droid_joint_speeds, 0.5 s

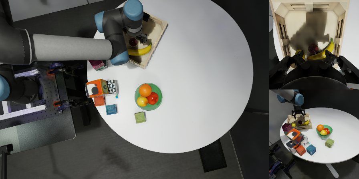R joints -178 -54 95 -131 -90 -48, 644 152 89, 1 0 -100, 76 -65 1, 85. Camera 562 -201 990, 2 8 -100, 97 -22 0

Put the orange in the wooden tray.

[-0.30, -0.01, -0.12, 0.23, -0.01, -0.55, 0.00]
